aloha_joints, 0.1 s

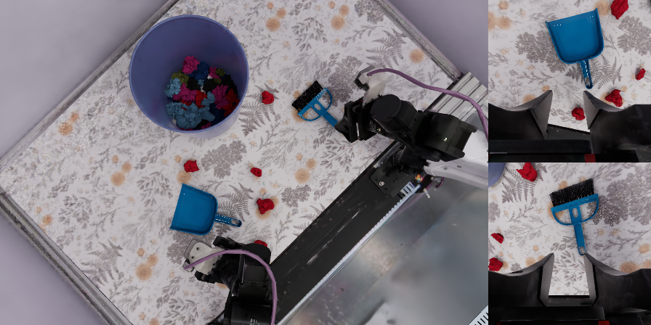R joints 18 41 32 -41 7 34, 197 -241 104, 64 8 -76, -21 -94 -28, 48. L joints -50 58 46 -57 -35 -60, 185 198 127, 63 13 -76, 27 -96 6, 49. Camera 271 37 970, 3 -3 -100, -70 -72 0
[-0.875, 1.014, 0.805, -0.988, -0.604, -1.051, 0.57, 0.311, 0.717, 0.552, -0.715, 0.118, 0.599, 0.55]

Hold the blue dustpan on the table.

[-0.947, 1.199, 0.788, -0.891, -0.798, -1.273, 0.55, 0.431, 0.673, 0.450, -0.578, 0.293, 0.524, 0.55]
